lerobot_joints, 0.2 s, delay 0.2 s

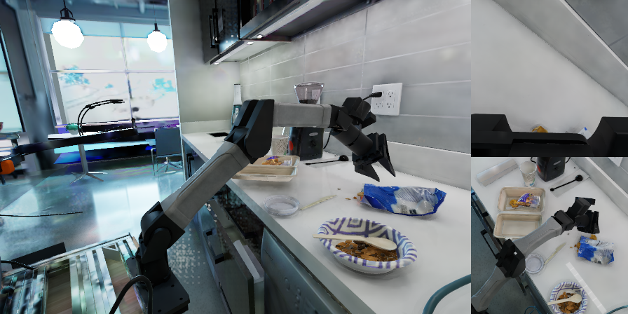R joints -11 144 139 -34 14 -32, 617 -181 55, 69 -37 -61, 2 -84 54, 43. Camera -103 -444 283, 58 78 -23, 80 -60 -4
{"j1.pos": -10.7, "j2.pos": 143.7, "j3.pos": 138.7, "j4.pos": -34.0, "j5.pos": 13.8, "j6.pos": -32.2, "grip.pos": 58}

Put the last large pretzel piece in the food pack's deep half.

{"j1.pos": -10.6, "j2.pos": 143.8, "j3.pos": 138.4, "j4.pos": -34.0, "j5.pos": 13.7, "j6.pos": -32.1, "grip.pos": 59}
